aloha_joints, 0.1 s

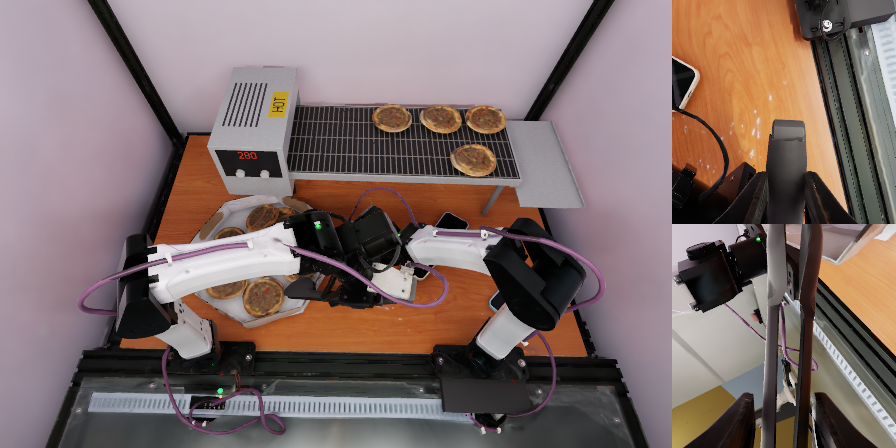R joints 47 95 47 -16 -65 48, 106 31 127, -53 76 -37, -7 -47 -88, 27. L joints -71 92 83 -57 13 29, 86 -65 199, -7 -45 -89, -98 22 -3, 17. Camera -147 1 851, 52 2 -85, 2 -100 -2
[-1.238, 1.609, 1.451, -0.997, 0.220, 0.508, 0.19, 0.827, 1.652, 0.825, -0.272, -1.138, 0.842, 0.31]

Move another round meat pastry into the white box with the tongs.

[-1.243, 1.634, 1.468, -0.996, 0.223, 0.486, 0.14, 0.818, 1.663, 0.812, -0.279, -1.167, 0.849, 0.30]
